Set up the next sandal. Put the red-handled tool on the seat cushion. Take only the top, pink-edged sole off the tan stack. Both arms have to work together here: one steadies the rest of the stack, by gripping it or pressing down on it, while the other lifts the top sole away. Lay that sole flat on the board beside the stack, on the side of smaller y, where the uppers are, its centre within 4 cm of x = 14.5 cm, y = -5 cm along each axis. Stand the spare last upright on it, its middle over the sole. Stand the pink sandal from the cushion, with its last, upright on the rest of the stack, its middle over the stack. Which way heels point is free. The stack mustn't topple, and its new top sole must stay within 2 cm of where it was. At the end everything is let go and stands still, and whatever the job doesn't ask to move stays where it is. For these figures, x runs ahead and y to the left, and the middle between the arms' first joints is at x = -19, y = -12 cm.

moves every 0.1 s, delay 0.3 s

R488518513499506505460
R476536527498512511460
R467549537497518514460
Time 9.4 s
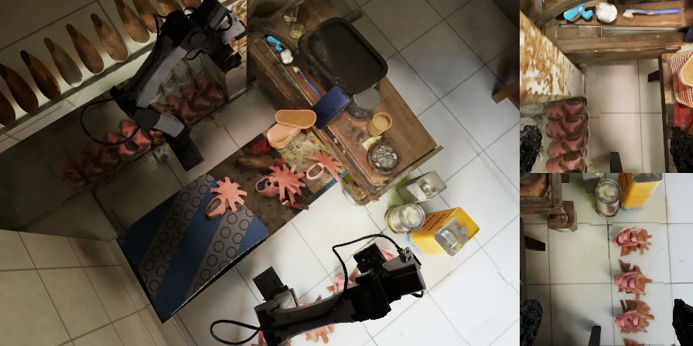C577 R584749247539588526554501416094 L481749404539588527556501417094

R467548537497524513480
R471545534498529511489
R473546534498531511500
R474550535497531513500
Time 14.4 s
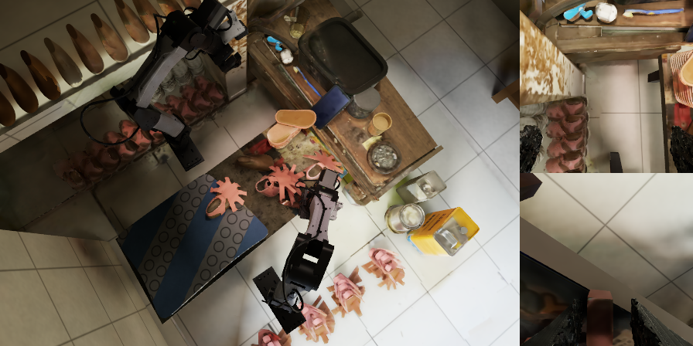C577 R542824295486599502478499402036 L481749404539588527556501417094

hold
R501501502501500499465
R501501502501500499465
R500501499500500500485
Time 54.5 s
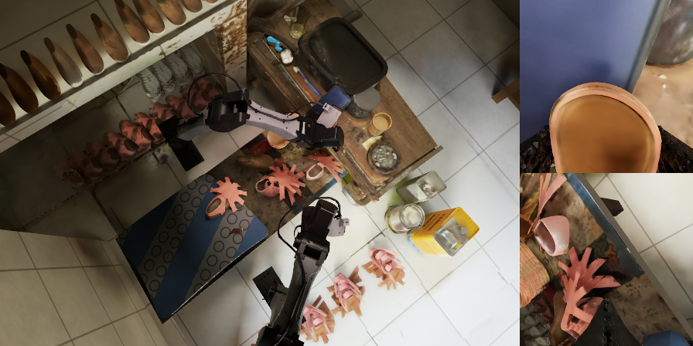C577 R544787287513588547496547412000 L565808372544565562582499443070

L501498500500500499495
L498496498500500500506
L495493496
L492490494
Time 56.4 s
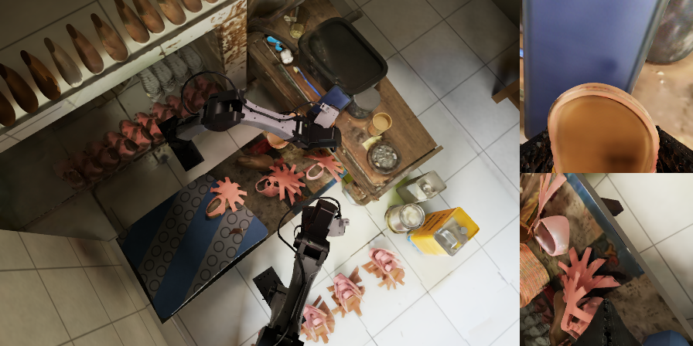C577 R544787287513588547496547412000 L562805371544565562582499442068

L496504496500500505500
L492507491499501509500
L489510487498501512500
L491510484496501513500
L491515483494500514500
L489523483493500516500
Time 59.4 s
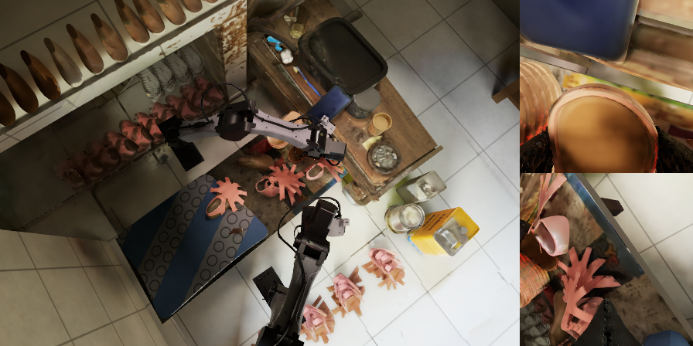C577 R544787287513588547496547412000 L549817357508589546579523443068

hold
hold
L499504500497500502500
L499508500494500504500
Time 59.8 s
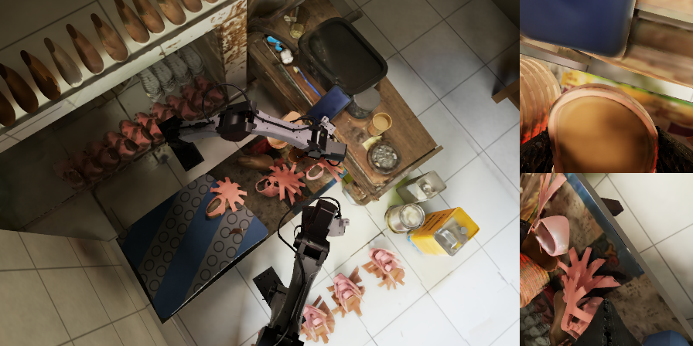C577 R544787287513588547496547412000 L549817357507589545579523443068

L498511500492499505500
L497513501492500506500
L496512503493500506500
L496511505493500506500
L497510505492500506500
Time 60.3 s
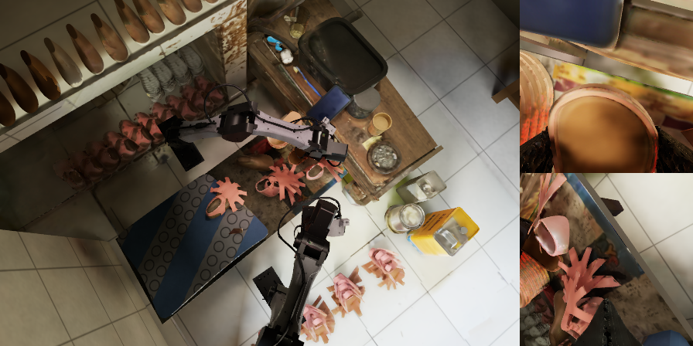C577 R544787287513588547496547412000 L549819355505591541579522442068

L497510504492500506500
L497508504494500505500
L497505504497501504500
L497503504498501503500
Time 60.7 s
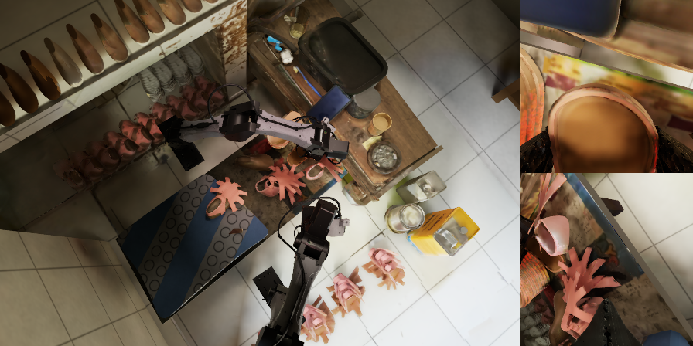C577 R544787287513588547496547412000 L549822355501594535578521441068

L498502504
L498503505
L499503505
L499503505
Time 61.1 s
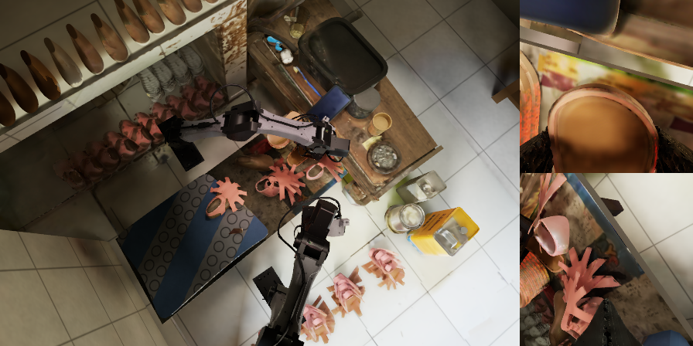C577 R544787287513588547496547412000 L548823355498595532578521441068

L498502505
L498502503
L498502502
L498502501
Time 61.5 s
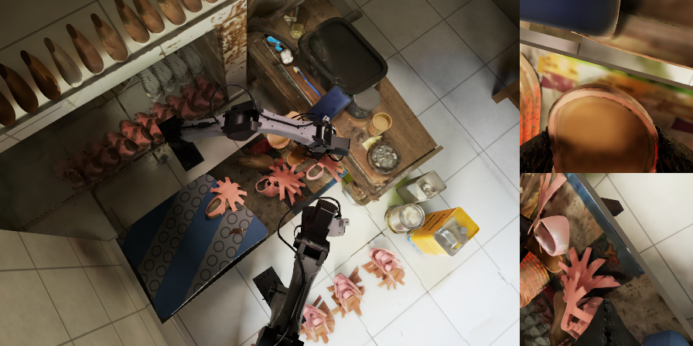C577 R544787287513588547496547412000 L548823355498595531577521440068

L498502501
L498502501501500501514
L498502501501500501509
L500503500500500500505
L502504498
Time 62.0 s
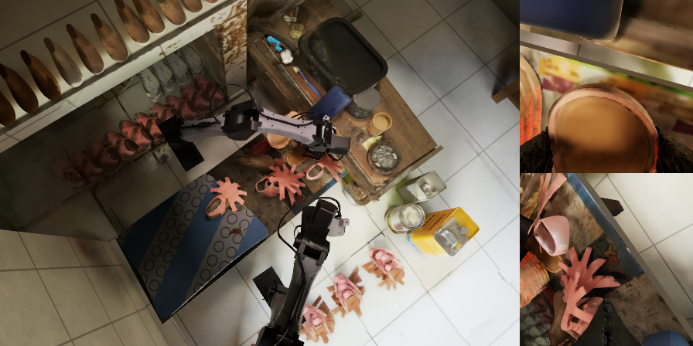C577 R544787287513588547496547412000 L548823356497595531577521440070

L502504498
L502504498
L502504499
L503491496501500498500
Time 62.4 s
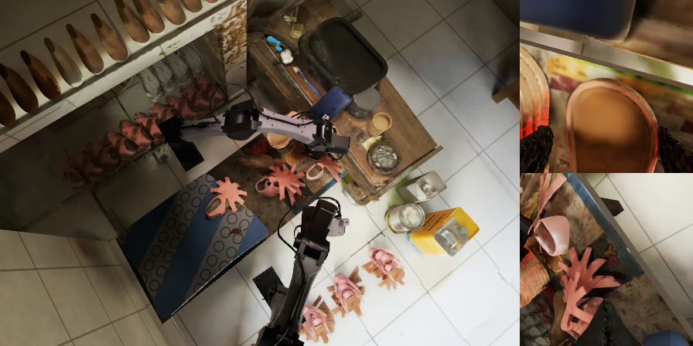C577 R544787287513588547496547412000 L547822356496595531577523440077

L504479494502501497500
L505467492504501496500
L505456493505502495500
L503445490506506492500
L498439489507510490500
L496429489508513487500
L499416490508515483500
L506427493506511483500
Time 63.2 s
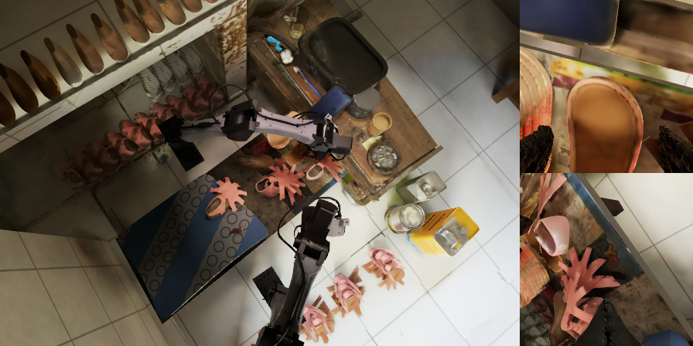C577 R544787287513588547496547412000 L549817354499594533576522439077

L504432495505507486500
L498438498504504491500
L482447494501508494495
L468451490500513494495
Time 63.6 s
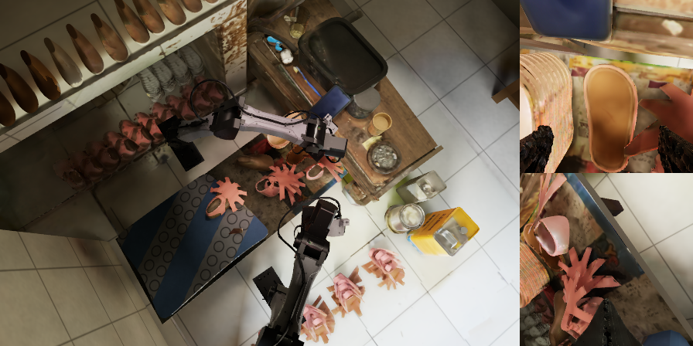C577 R544787287513588547496547412000 L547802351511593536570519431077

L463460489499514495500
L467465485497515492500
L472473481495516491500
L469480480494516492500
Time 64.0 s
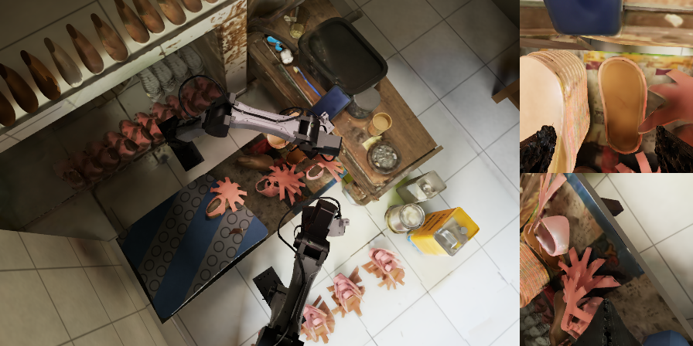C577 R544787287513588547496547412000 L540796351511592537564521427073

L468480478493517492500
L469479478492517491500
L470479478492516491500
L469480478492516491500
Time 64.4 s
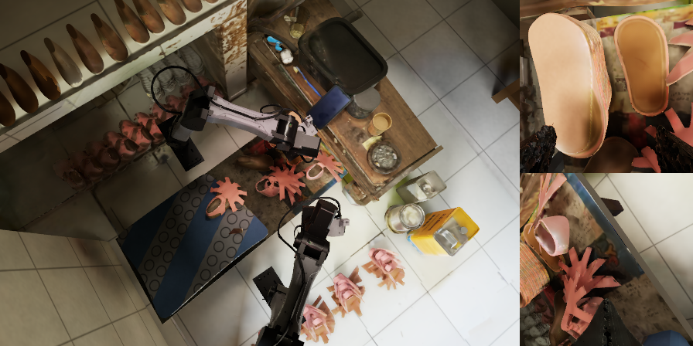C577 R544787287513588547496547412000 L526794349514593533553521418073

L468482478492517492500
L467484478492517493500
L466485479492517493500
L466486478492517493500
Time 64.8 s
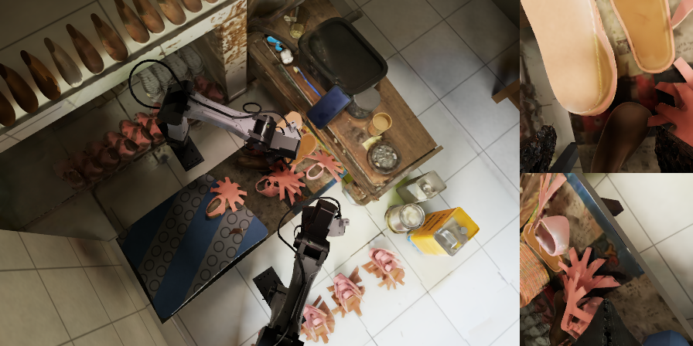C577 R544787287513588547496547412000 L513794345518595526540517410073

L466487479492516494500
L470492481491517494500
L475497483491516494500
L480500485492515495500
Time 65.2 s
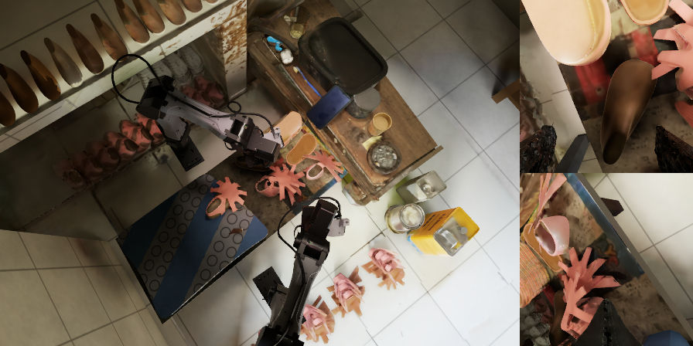C577 R544787287513588547496547412000 L500795341520596519525513404073

L492501486492513494500
L502501488493511493500
L507500490493509493500
L509497491493507492500
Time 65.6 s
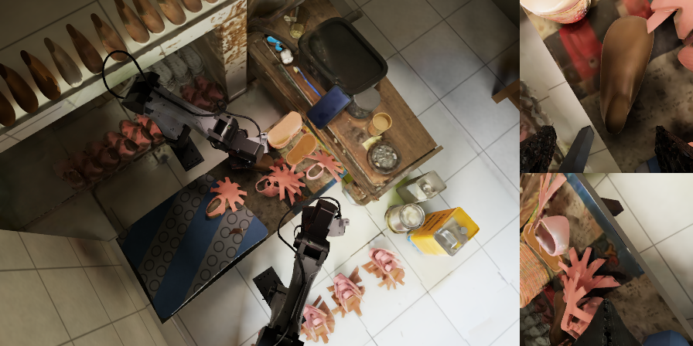C577 R544787287513588547496547412000 L489798339520597512512510401073

L510495492493506492500
L510496493494505492500
L509495494494504492500
L509496494494504493500
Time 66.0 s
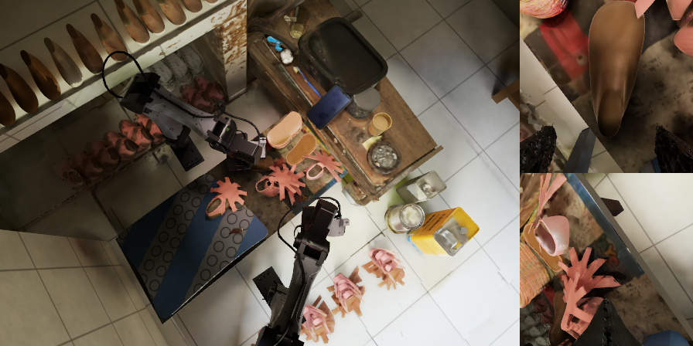C577 R544787287513588547496547412000 L488802338520598508503507400073

L509494494494504493500
L509491494495503493500
L508489493495502493500
L507488493496501493500
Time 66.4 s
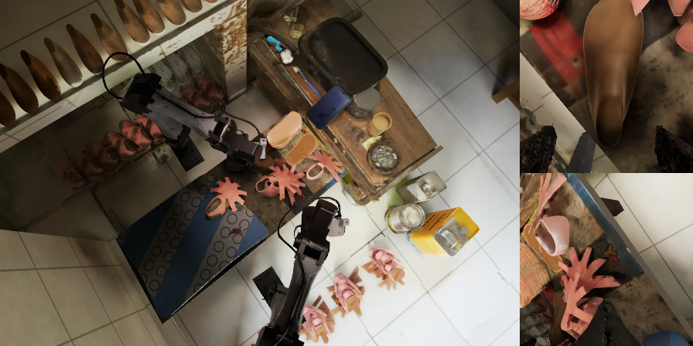C577 R544787287513588547496547412000 L489805338520598506500506400073

L507488494496501493500
L506489494496501494500
L506489494496501494500
L504491496497501496500
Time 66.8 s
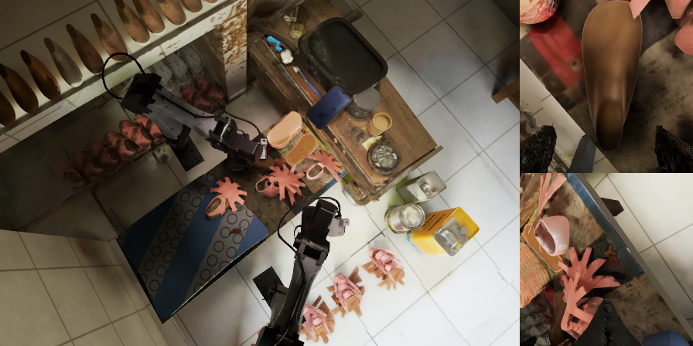C577 R544787287513588547496547412000 L489805338521598505499505400073

L503495497498500497500
L501498498
hold
hold
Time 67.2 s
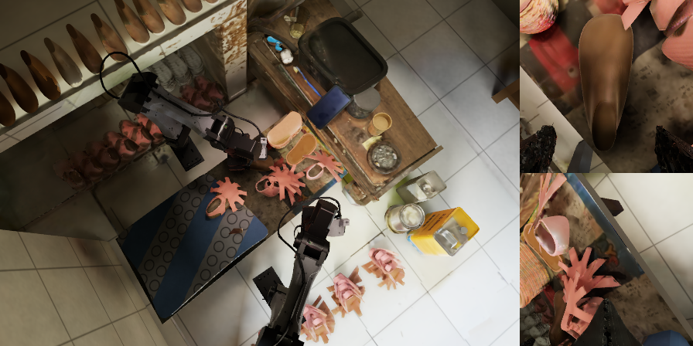C577 R544787287513588547496547412000 L490803337525597502498502400073

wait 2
L503512501
L506521501
L507527501
L509526501500499501500
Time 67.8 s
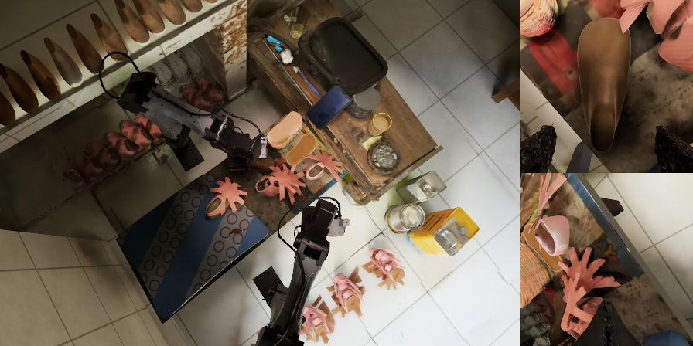C577 R544787287513588547496547412000 L491803337527596501498502400073

L510523500
L509519500
L506517501
L504516502
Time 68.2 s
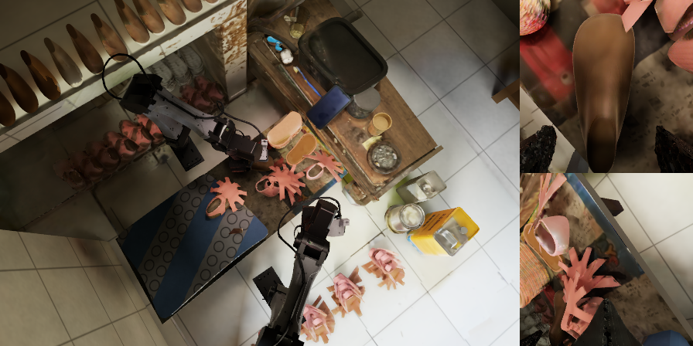C577 R544787287513588547496547412000 L492809337527596501499501400073

L503516503
L502516503
L502516503
L501514502
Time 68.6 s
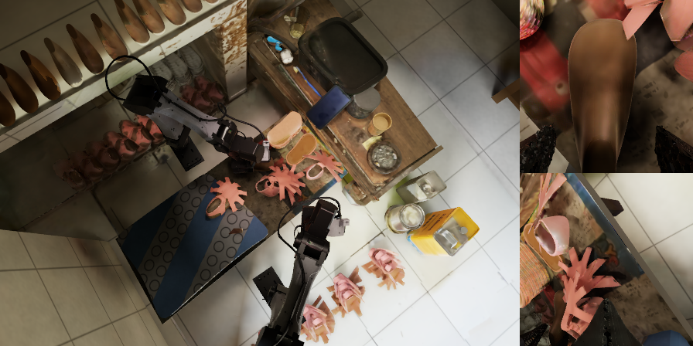C577 R544787287513588547496547412000 L494813336528596500500501400073

L501511502
L500509502
L499508502502500503500
L498508503502500503500
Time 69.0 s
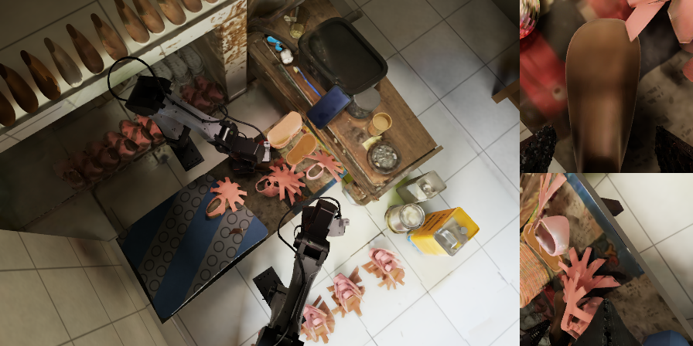C577 R544787287513588547496547412000 L494815337528596500500500400073

L498508503502500503500
L498506502
L499504502
L499502501
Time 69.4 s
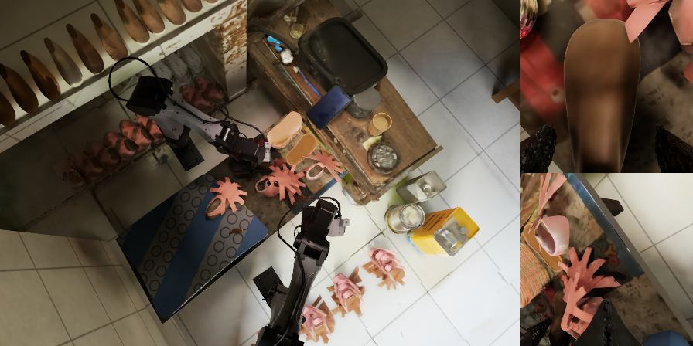C577 R544787287513588547496547412000 L495816337528596501499501400073

hold
hold
hold
L500500501500500500460
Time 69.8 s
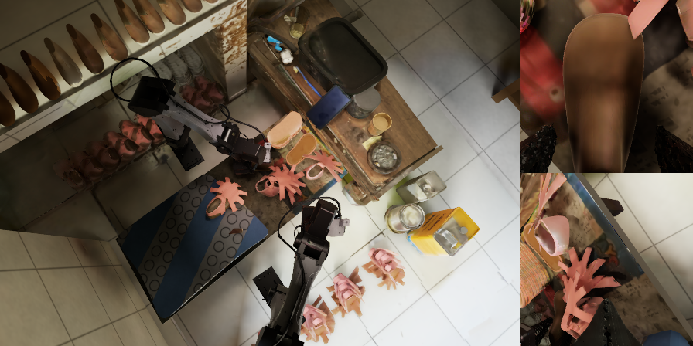C577 R544787287513588547496547412000 L494817337526596501499501400073

L500501501500500500460
L500500501500500500460
L500500499500500500460
L500500499500500500460
L500500499500500500460
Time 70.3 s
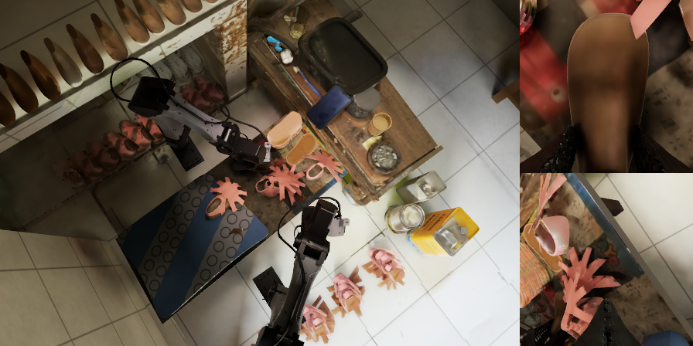C577 R544787287513588547496547412000 L494817337526596502499502400043

L496494500
L491488501
L487483502
L484477503
L489479502
L493484501
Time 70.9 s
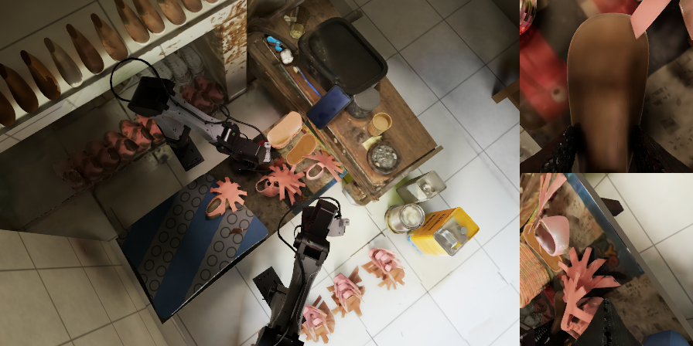C577 R544787287513588547496547412000 L494817337526597502499502400043

L497489499
L499489499
L501489498
L501489498
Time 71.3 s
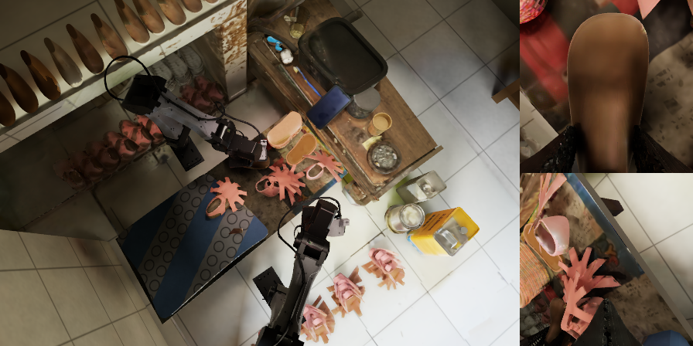C577 R544787287513588547496547412000 L490814339525597502499503400043

L502489498
L503491497
L503493497
L504495497
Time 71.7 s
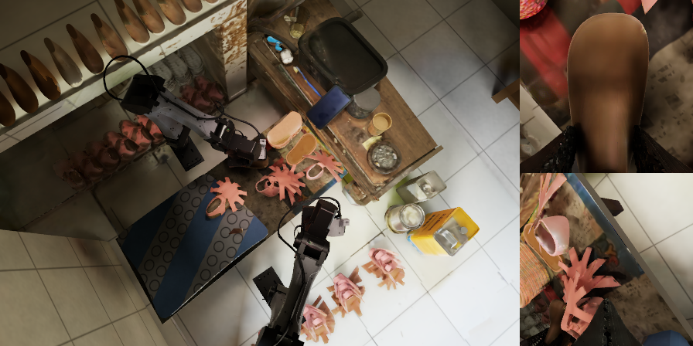C577 R544787287513588547496547412000 L490813339524597502499503400043

L505495498
L505496499
L503498500
hold
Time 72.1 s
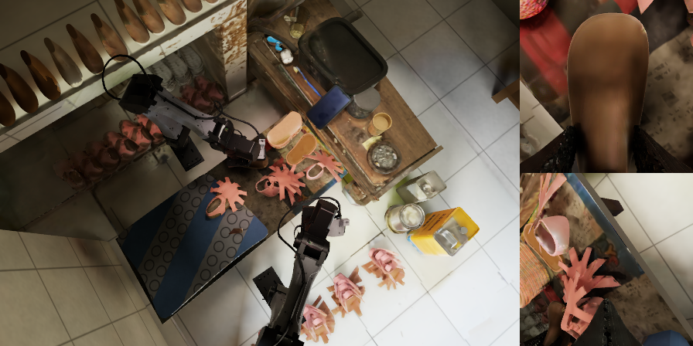C577 R544787287513588547496547412000 L489812339525597502500502400043

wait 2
L498480501500500501490
L496459501
L495442502500500502490
L491439503500500503490
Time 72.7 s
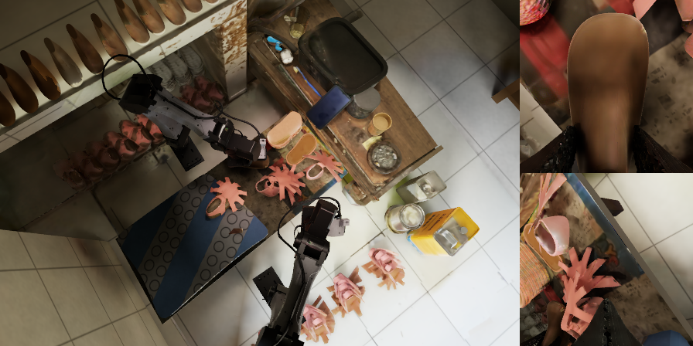C577 R544787287513588547496547412000 L490811338526597502500502400043

L492452505502496507490
L496463507502492510490
L510478507502486510490
L523490507502482510490
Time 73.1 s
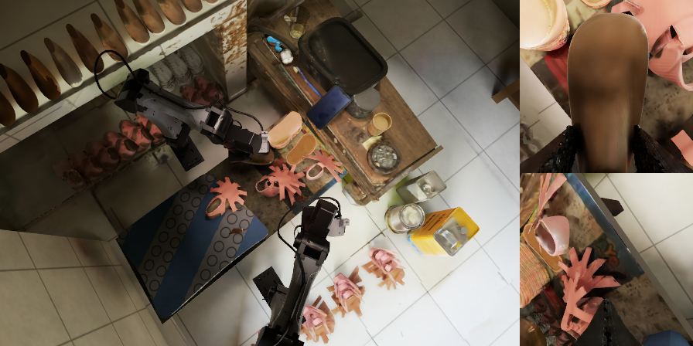C577 R544787287513588547496547412000 L493791337531595500500500400043

L523500507502482509490
L528503510503480507490
L533502511503479505490
L534502512503480504490
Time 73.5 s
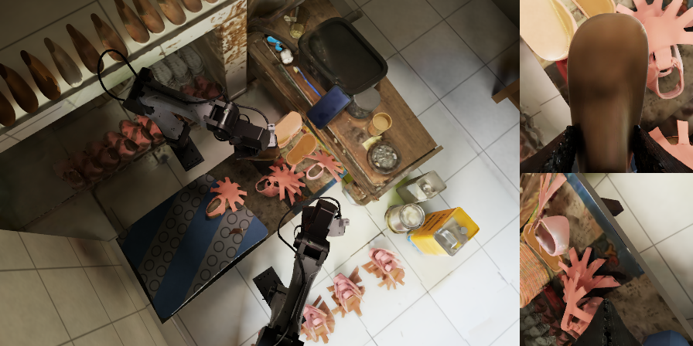C577 R544787287513588547496547412000 L499779336528596502511499401043

L538506514504479503490
L537509515504478504490
L534511515504479504490
L536514517504478504490
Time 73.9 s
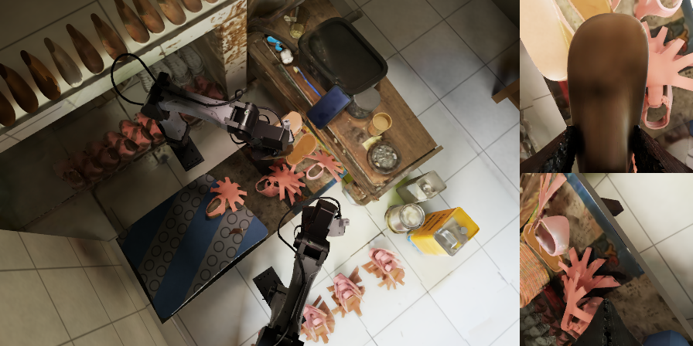C577 R544787287513588547496547412000 L510777336525597505528498404043

L536517519504477504490
L533517519504479504490
L532522520505479504490
L528523520505480504490
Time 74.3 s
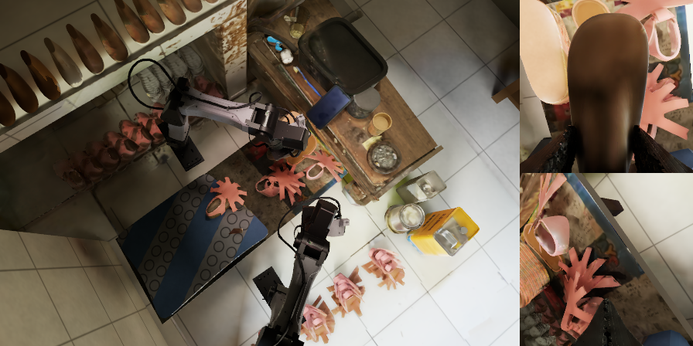C577 R544787287513588547496547412000 L523777338524597509546497411043

L525524520505481504490
L517522519505485504490
L510525517505486504490
L505526515505487504490
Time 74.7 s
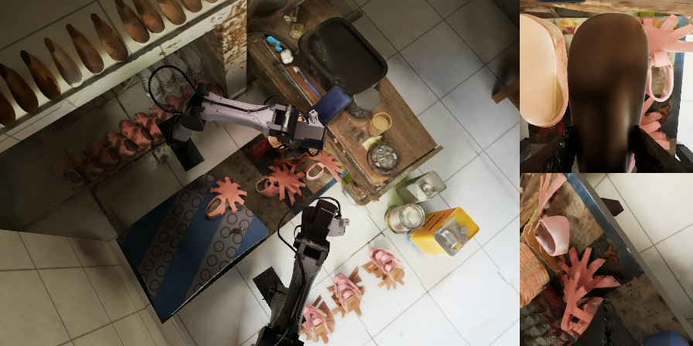C577 R544787287513588547496547412000 L535779340523596513561497421043

L504527514504488505490
L503528514504490505490
L503528513505491505490
L503527513505491504490
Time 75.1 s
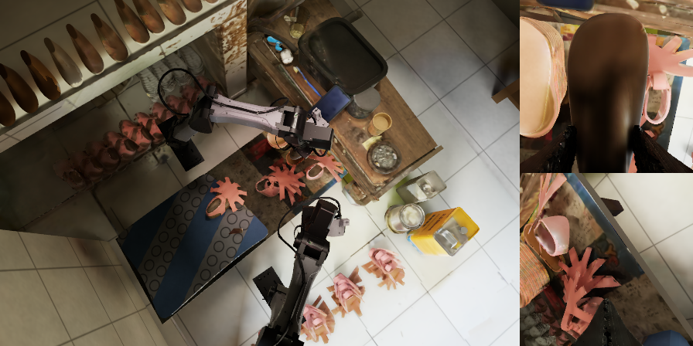C577 R544787287513588547496547412000 L538782341521596516570496429043

L504528513505492504490
L505530512505492504490
L504529512505493505490
L502527512505495505490
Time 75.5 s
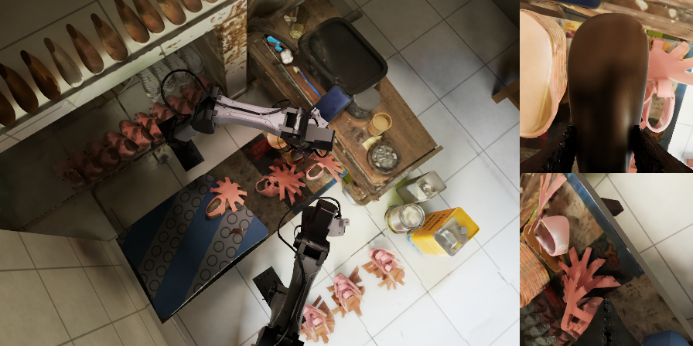C577 R544787287513588547496547412000 L539785342520597517575497434043

L501524512505496505490
L501521512505497504490
L501521512505497504490
L500521512505497505490
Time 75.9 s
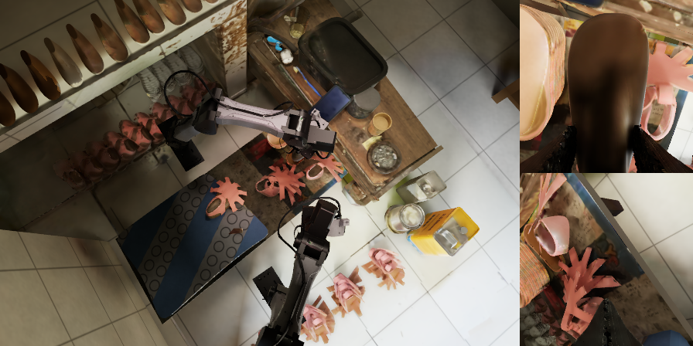C577 R544787287513588547496547412000 L540787342518597518578497437043

L499520511504498505490
L498515508503499504490
L498507504
hold
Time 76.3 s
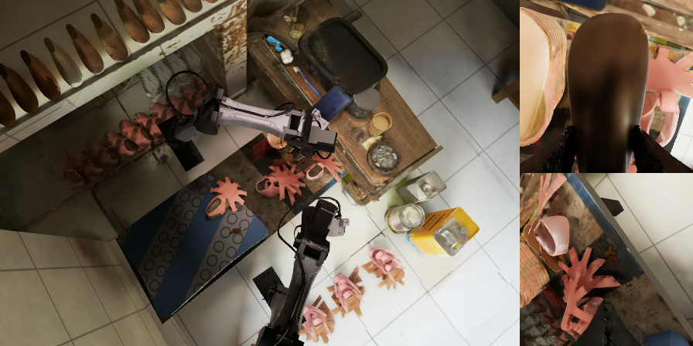C577 R544787287513588547496547412000 L540789344517596520579499438043

L500498499
hold
hold
hold
